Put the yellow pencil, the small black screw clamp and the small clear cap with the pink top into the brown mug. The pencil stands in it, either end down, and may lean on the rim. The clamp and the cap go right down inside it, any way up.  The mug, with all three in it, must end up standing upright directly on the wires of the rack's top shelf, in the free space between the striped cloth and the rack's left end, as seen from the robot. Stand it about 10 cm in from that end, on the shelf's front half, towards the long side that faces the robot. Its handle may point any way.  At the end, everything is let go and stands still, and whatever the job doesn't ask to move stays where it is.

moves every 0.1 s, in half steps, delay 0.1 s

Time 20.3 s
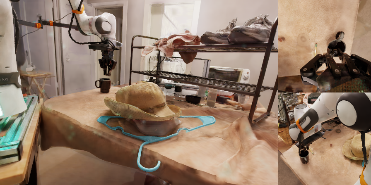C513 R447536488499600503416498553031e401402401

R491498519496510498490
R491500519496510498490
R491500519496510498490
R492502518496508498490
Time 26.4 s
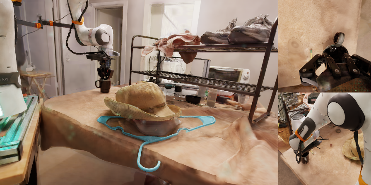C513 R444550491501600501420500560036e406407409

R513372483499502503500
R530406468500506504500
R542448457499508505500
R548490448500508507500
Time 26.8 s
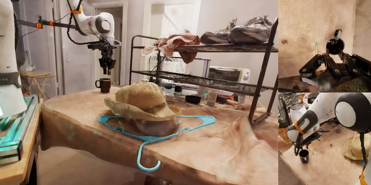C513 R448534489504600501422502562036e401402402

R549516446499508510500
R550524447499508510500
R552524453501508509500
R553524460502508508500
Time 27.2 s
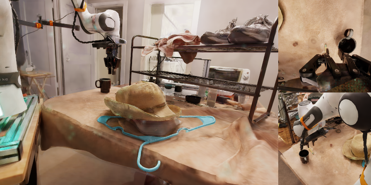C513 R457533481503600500426503567036e402401399

R552524462502508508500
R553524464504508507500
R557524467504508507500
R559526470506508506500
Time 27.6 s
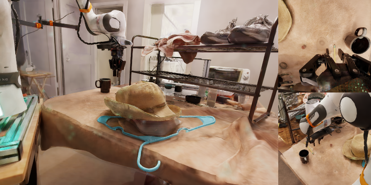C513 R466535473502600498430503571036e404402398

R562526471505508504500
R563526472505508504500
R565526473505506504500
R565528473505506504500
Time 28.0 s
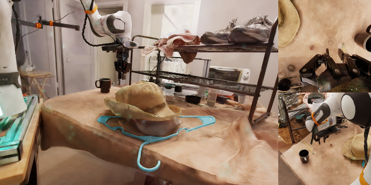C513 R475538466502600498434503575036e407403397

R568532474506508506500
R566538475506508506500
R565542476506508506500
R547536489505506504500
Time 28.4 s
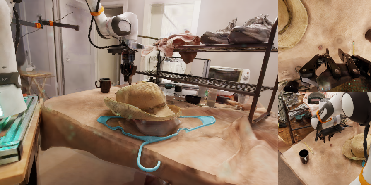C513 R485541458502600498439503579036e412405397

R541538495506504503500
R536538498506504503500
R535538496506504503500
R530532499505502504500
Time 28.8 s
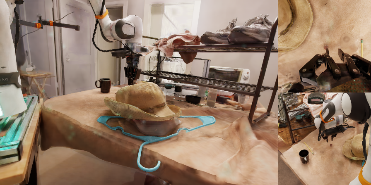C513 R490544455502600498442503581036e415407398

R526530501505502504500
R524530505505502504500
R522528506506502503500
R521528504506502503500
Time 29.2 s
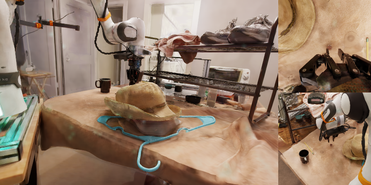C513 R493547454502600498443503582036e418408399

R518528503506502503500
R518528503505500504500
R518528503505500504500
R517524506505500504500
